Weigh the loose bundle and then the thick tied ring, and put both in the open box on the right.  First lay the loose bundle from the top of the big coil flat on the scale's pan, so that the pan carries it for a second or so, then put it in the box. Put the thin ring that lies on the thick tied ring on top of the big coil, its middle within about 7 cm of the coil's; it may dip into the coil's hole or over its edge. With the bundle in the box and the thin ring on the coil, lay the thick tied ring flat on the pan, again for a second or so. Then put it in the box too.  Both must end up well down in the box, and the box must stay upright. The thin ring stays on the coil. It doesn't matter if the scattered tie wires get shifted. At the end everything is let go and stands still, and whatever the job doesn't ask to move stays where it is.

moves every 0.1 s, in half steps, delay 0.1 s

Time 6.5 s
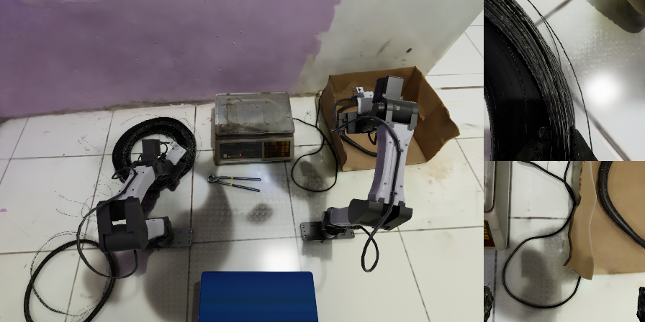C562 R594673375499588548600499504094 L442733368537581545579499438016

L496506494
L496506494
L496506494
L496506494
L496506494
L496506494
L496504494
L496504494
L496504494
L500476494498502504490
L502446492500504506490
L508402494504510508490
L514362501513516511490
L523326513525526510490
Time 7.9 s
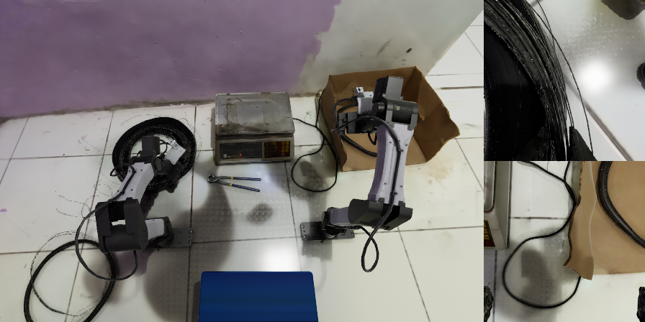C562 R594673375499588548600499504094 L441730364533587535581493441016

L528346532538528506490
L535326548550534503490
L533358552554534501490
L535342552556536501490
